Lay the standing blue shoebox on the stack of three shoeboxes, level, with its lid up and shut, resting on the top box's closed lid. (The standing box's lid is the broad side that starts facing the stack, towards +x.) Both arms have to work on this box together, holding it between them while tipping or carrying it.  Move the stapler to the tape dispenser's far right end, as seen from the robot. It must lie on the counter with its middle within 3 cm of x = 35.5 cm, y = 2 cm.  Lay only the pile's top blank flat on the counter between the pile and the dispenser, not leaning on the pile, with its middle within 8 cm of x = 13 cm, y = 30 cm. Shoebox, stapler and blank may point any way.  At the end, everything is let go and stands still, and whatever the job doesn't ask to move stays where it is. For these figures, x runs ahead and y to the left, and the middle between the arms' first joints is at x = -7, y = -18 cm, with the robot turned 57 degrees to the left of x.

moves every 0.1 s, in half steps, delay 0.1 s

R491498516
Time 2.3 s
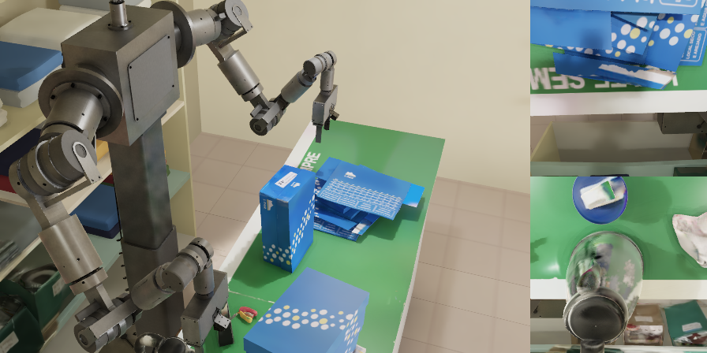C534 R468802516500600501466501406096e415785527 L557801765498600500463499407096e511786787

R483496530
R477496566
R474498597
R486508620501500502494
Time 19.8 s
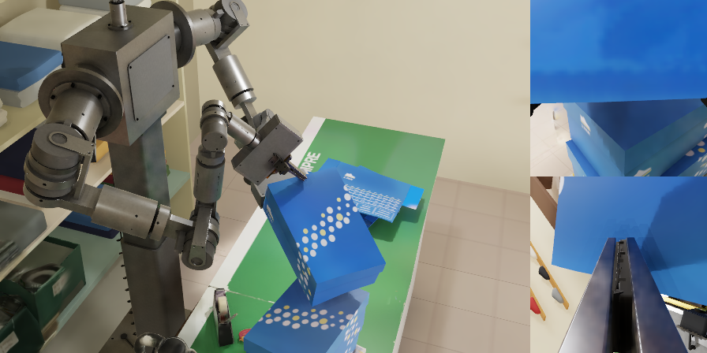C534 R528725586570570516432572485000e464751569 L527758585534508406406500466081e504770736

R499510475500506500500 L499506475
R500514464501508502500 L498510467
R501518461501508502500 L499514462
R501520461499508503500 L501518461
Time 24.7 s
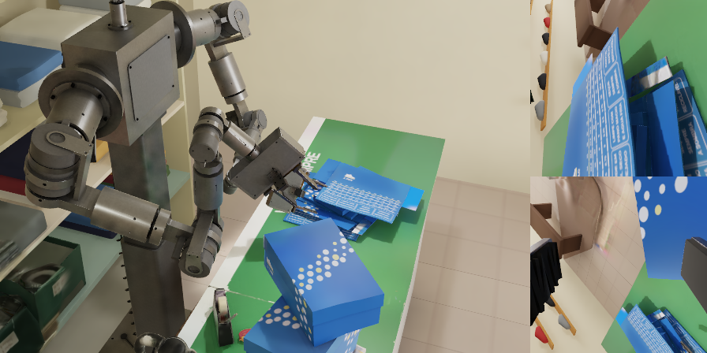C534 R527722562569572507428570494060e467746558 L553826700591540508467584457091e494790773

L542546587540470481500
L539548573536472483505
L535550562532474484505
L526542537518486491500
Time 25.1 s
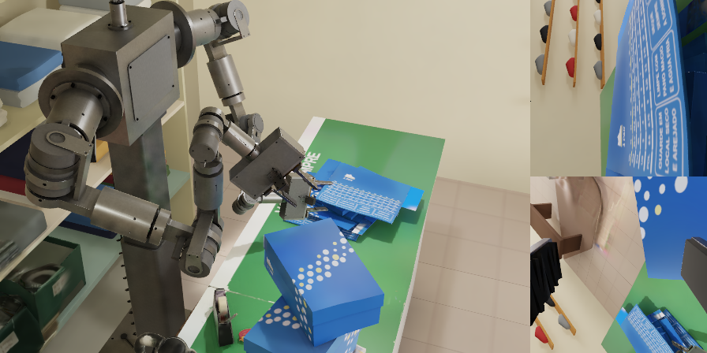C534 R527722562569572507428570494060e467746559 L562837718591521537487597478095e490789765

Re498502511 L516532515506496498500
Re498502511 L507518508
hold
hold
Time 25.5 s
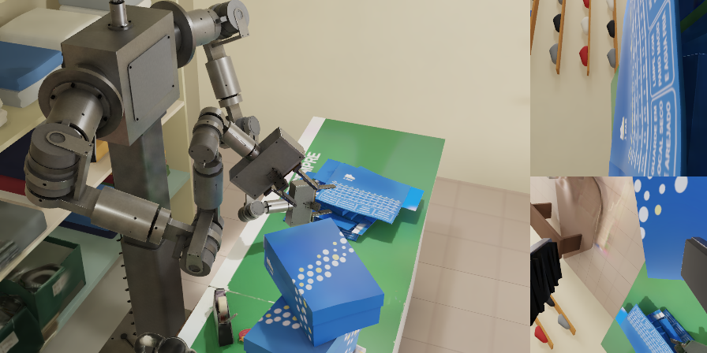C534 R527722562569572507428570493060e467746560 L565843721589517542490598483096e487788758

hold
hold
hold
hold
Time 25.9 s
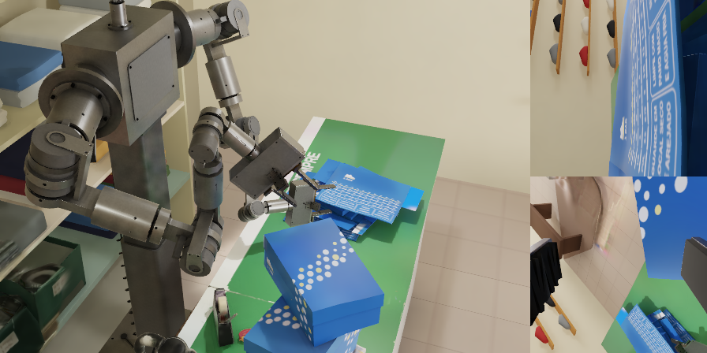C534 R527722562569572507428570494060e467746560 L565843721589517542490598482096e487788758

hold
L503504501
L508508504
L520514508
L530516512
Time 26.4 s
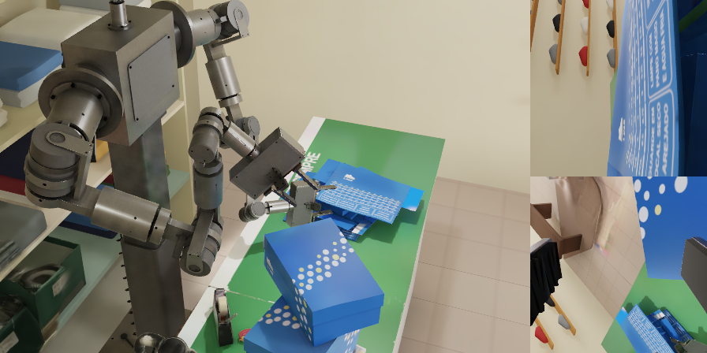C534 R527722562569572507428570494060e467746560 L566845722589517542490598482096e488788758

L538510518
L546508522500502500500
L549504523
L549500523
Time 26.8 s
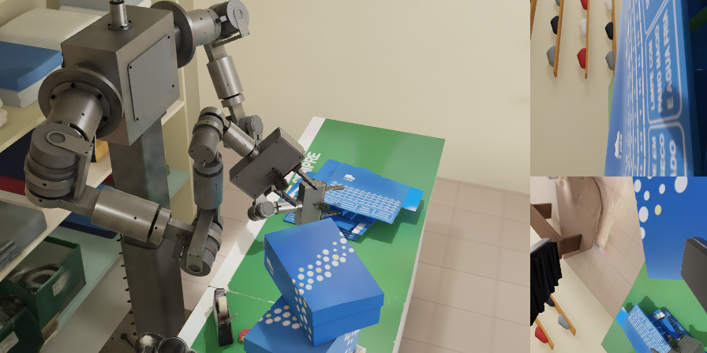C534 R527722562569572507428570494060e467746560 L575847726590517541489598482096e491787759

L544498520
L538498518
L526498514
L516498509
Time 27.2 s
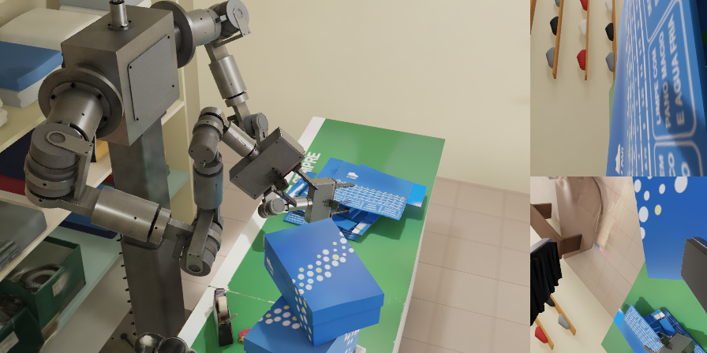C534 R527722562569572507428570494060e467746560 L584847730590517541489598482096e495787762

L508500504500500500460
L503500501500500500460
L500500500500500500460
L500498500502500499460
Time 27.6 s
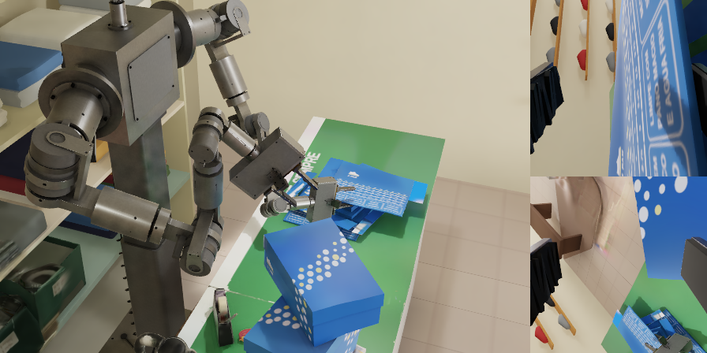C534 R527722562569572507428570494060e467746560 L585847730590517541489598482052e496786762

L500498500500500500460
L500500500500500500473
L501500502500500500493
hold
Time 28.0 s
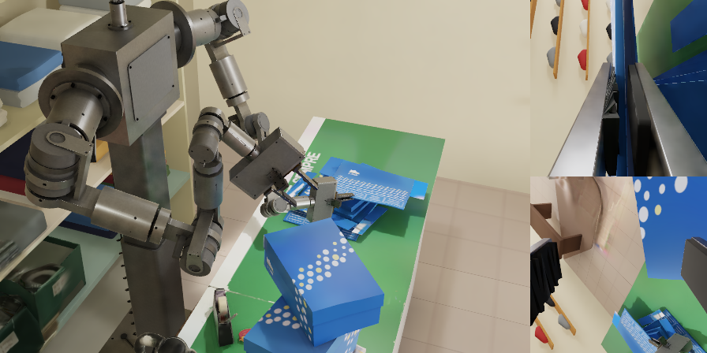C534 R527722562569572507428570494060e467746560 L585847731590517541489598482005e496786762

hold
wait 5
L498488494
L494476489
L479460471
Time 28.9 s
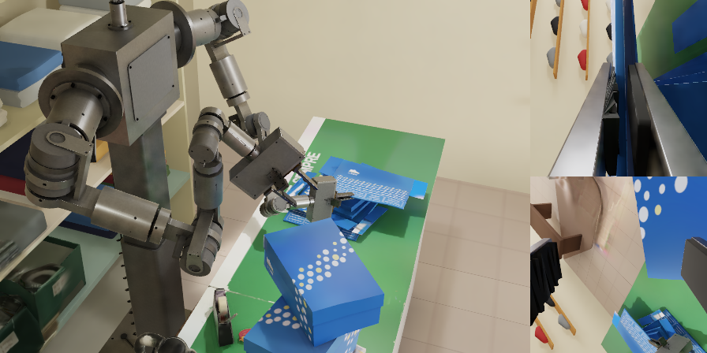C534 R527722562569572507428570494060e467746560 L584845730590517541489598482005e497787763

L465450455500504500497
L454458442500522500497
L447468436501536502497
L447480441501538502497
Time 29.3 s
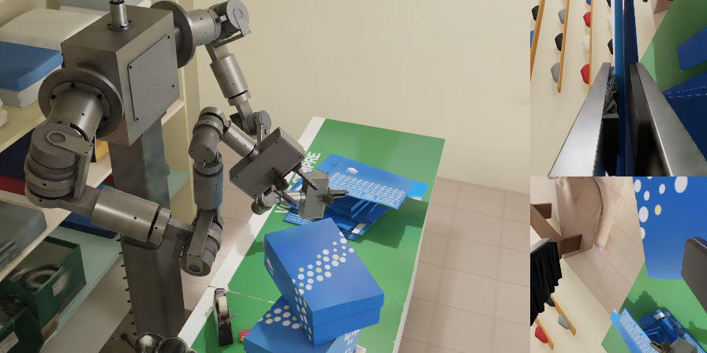C534 R527722562569572507428570494060e467746560 L576835719594517530487598484005e498787768

L447488443499538503496
L448494444499540503496
L449496446501540502496
L449500448501538502496
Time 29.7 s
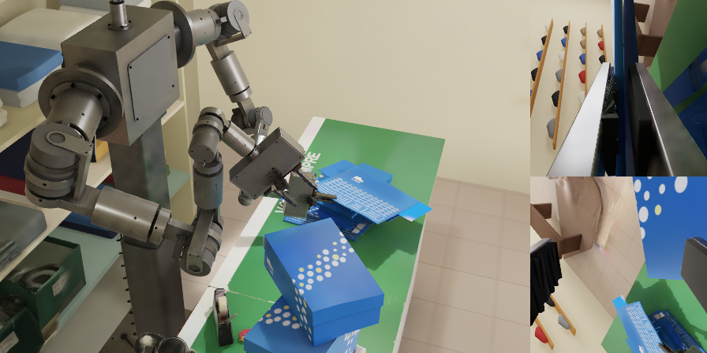C534 R527722562569572507428570494060e467746560 L565833706598519501482598488006e499789780

L449502448501538502496
L449504448501538502496
L450506450501538502496
L450508450501540502496
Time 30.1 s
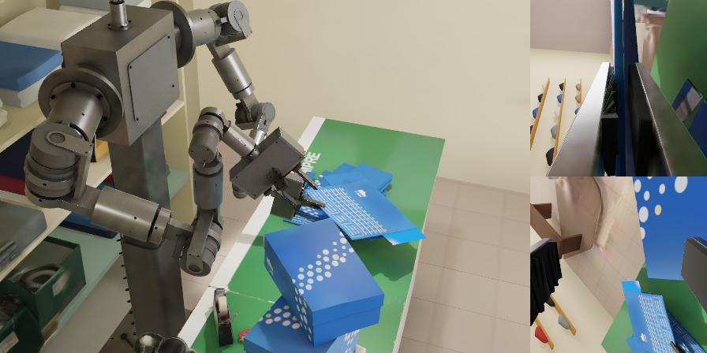C534 R527722562569572507428570494060e467746560 L553833694594520473477597494006e502788787

L450510450501540502496
L450512450501538502496
L450514450499538503496
L448518451499538503496
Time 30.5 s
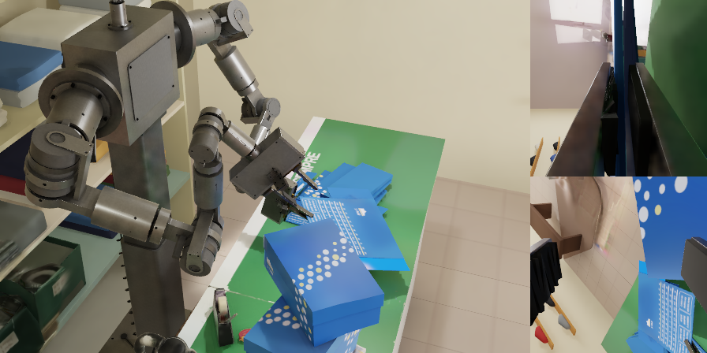C534 R527722562569572507428570494060e467746560 L541836683581522446475597502006e507786793

L449522453500538500496
L449528453500538500496
L449532453501538502496
L449544455501534502496
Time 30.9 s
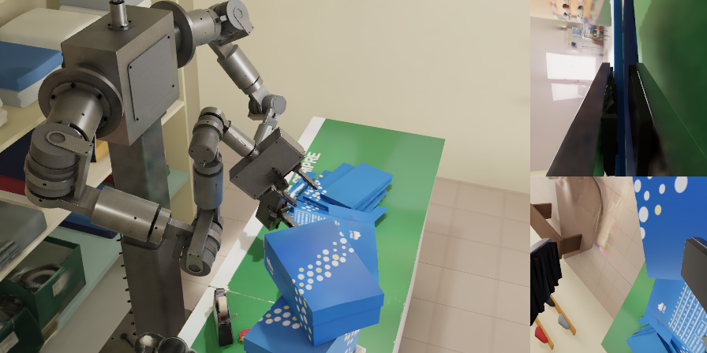C534 R527722562569572507428570494060e467746560 L529842672561523424475596509006e512783793

L448554457500532500496
L459552470500518500496
L477546483
L482536492
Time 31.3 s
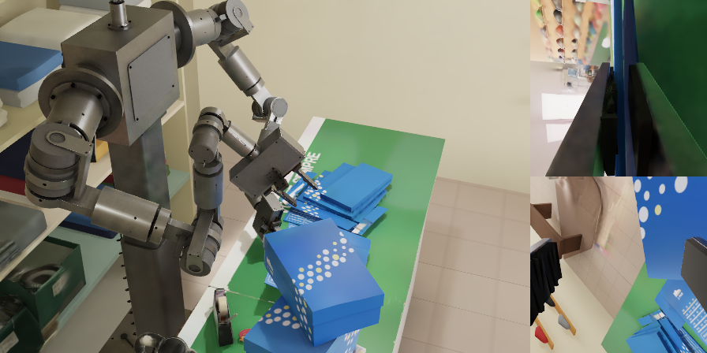C534 R527722562569572507428570494060e467746560 L520852665547523415476596513006e513783787

L489526498
L496514499
L497504499
hold
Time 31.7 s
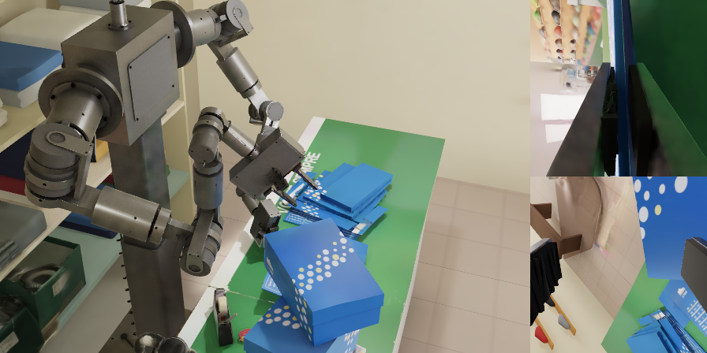C534 R527722562569572507428570494060e467746560 L518857664547523415476596513006e509785783

hold
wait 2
L502504499505500502514
L504506499511500507514
L506510500517500511523
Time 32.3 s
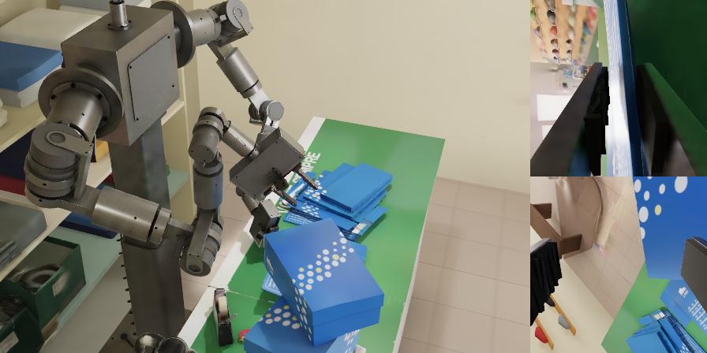C534 R527722562569572507428570494060e467746560 L518858664546527416474595516016e510785784

L506516500521500511518
L504518501521500511521
L503520503522500513516
L502520506519498510512
